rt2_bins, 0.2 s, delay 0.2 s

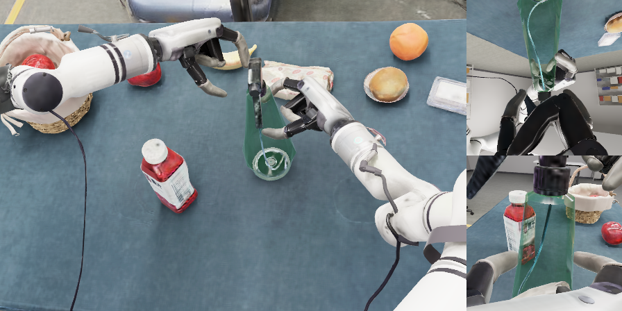R 489 -110 170, -8 98 -20, 100 9 5, 55, tips -8 91 125, -21 135 148, -25 71 85, -41 83 72, -57 78 64. L 513 -59 245, -41 -80 -44, 87 -48 5, 56, tips 32 87 123, 55 134 139, 39 76 68, 54 84 58, 67 81 46. Camera -5 -202 885, 50 17 -85, 9 -99 -14

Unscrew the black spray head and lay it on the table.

0 127 128 127 128 128 128 231 128 128 128 128 128 128 128 128 128 128 128 128 128 128 128 122 115 129 128 128 128 122 128 128 128 128 128 128 128 128 128 128 128 128 128 128 128
